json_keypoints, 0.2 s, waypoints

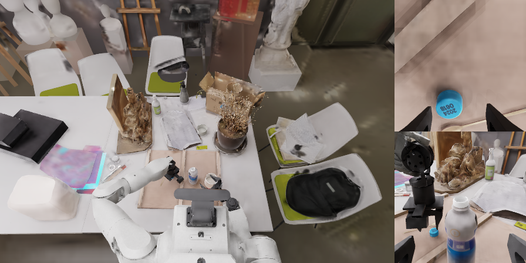R 453 -36 225, 70 71 -4, 71 -70 -1, 83. L 545 201 51, -2 0 -100, -76 65 1, 48. Camera -91 14 1552, 57 1 -82, 3 -100 1
{"right": {"points": [368.3, -121.2, 230.0, 415.8, 0.4, 225.7, 489.3, -72.2, 225.0]}, "left": {"points": [547.5, 200.9, 171.3, 519.2, 223.0, 51.8, 571.5, 178.7, 50.9]}}

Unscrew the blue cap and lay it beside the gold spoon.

{"right": {"points": [368.2, -121.1, 229.9, 415.4, 0.9, 225.6, 489.6, -72.4, 224.9]}, "left": {"points": [557.4, 220.5, 224.1, 531.0, 241.8, 103.8, 585.1, 197.9, 104.4]}}
